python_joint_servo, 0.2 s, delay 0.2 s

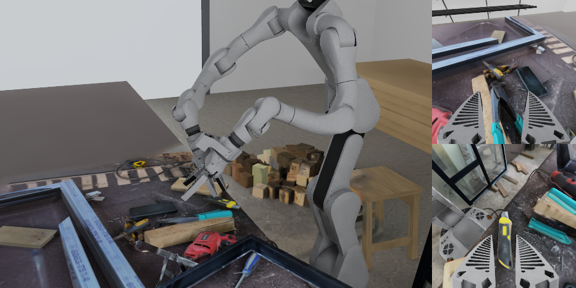R joints 6 -11 -86 -54 3 0 66, 410 109 57, -28 38 -88, 80 59 0, 51. L joints 51 24 -1 -115 -8 67 -23, 584 255 153, 65 -22 -73, -32 -95 0, 104. Camera 1011 1755 888, -32 -88 -34, -94 34 0
right.servo_j([0.102, -0.189, -1.501, -0.950, 0.054, 0.004, 1.155])
right.gripper.move(0.051)
left.servo_j([0.885, 0.422, -0.016, -2.001, -0.138, 1.173, -0.410])
left.gripper.move(0.104)

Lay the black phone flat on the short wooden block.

right.servo_j([0.124, -0.597, -1.466, -1.445, 0.225, -0.258, 1.036])
right.gripper.move(0.052)
left.servo_j([0.730, 0.001, 0.117, -1.876, -0.005, 1.326, -0.029])
left.gripper.move(0.106)
